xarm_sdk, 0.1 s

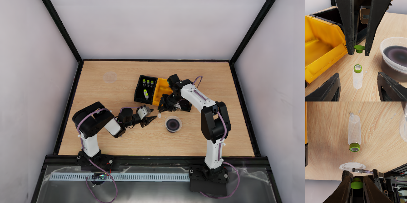R 302 -19 102, -22 55 -81, -93 -37 0, 15. L 281 17 83, 49 -84 -24, -86 -51 0, 41. Camera -133 -22 968, 49 5 -87, 11 -99 0
right.set_servo_cartesian([301.9, -19.1, 102.2, 179.8, 36.2, -68.5])
right.set_gripper_position(133)
left.set_servo_cartesian([280.7, 17.3, 83.5, -179.8, -76.1, -59.6])
left.set_gripper_position(373)

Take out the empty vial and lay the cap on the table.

right.set_servo_cartesian([297.6, -15.4, 101.8, 180.5, 35.4, -65.8])
right.set_gripper_position(0)
left.set_servo_cartesian([267.1, 57.4, 76.4, -190.5, -67.0, -37.5])
left.set_gripper_position(382)
